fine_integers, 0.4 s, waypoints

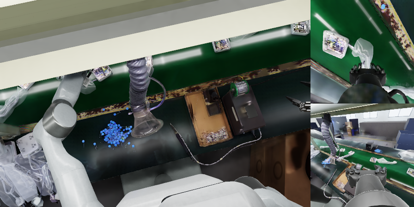R 292 -570 382, 70 41 -58, 48 -87 -4, 89. L 671 345 23, 22 25 -94, -74 67 1, 40. Camera 171 12 1235, 22 -5 -97, -24 -97 0
29235,-56967,38165,-25051,-6218,-12792,8940,67082,34527,2277,-11442,25791,2065,4016

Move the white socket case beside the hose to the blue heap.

29235,-56967,38165,-25051,-6218,-12792,8940,63677,35891,11521,-14973,23951,2780,0
